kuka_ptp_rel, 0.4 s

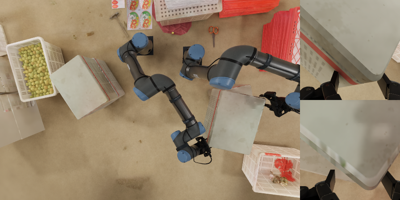R joints -201 -110 -69 -113 83 130, -240 -717 446, -7 40 -91, 74 63 22, 71. L joints -238 -144 -34 -67 124 -85, -635 -453 439, 15 -65 -74, -70 -60 39, 60. Camera -242 -56 1617, -15 8 -99, 21 -97 -11

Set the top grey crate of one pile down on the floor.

R: PTP_REL {A1 0.10, A2 -0.16, A3 0.30, A4 -0.40, A5 -0.35, A6 0.22}
R: GRIP(53.0)
L: GRIP(53.4)
